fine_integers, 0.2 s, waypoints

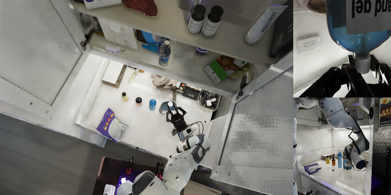R 575 -91 223, 82 57 6, -57 82 0, 30. Camera 224 -11 1433, 29 6 -95, 19 -98 0
57487,-9113,22288,-4584,14560,4867,2957

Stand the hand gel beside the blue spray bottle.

57552,-9264,22096,-4529,14644,4890,4
